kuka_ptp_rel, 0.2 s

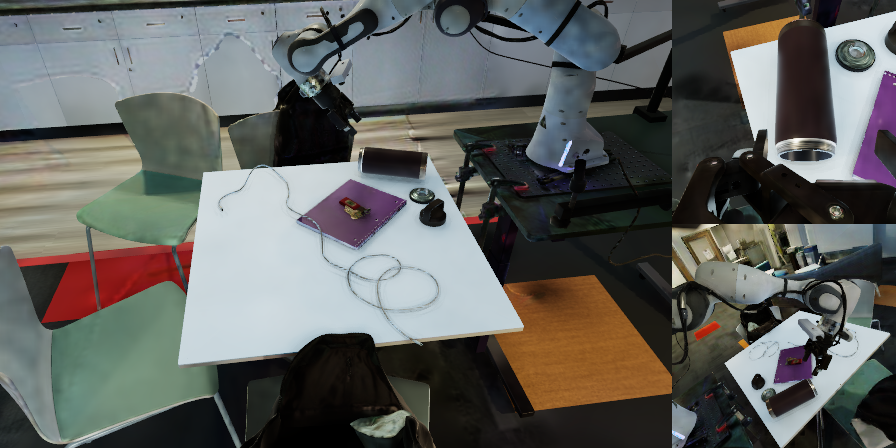R joints -17 63 -10 -59 6 78 -7, 515 -236 155, -66 24 -72, 34 94 0, 88. Camera 813 1122 860, -13 -78 -61, -99 17 0

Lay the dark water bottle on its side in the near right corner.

END
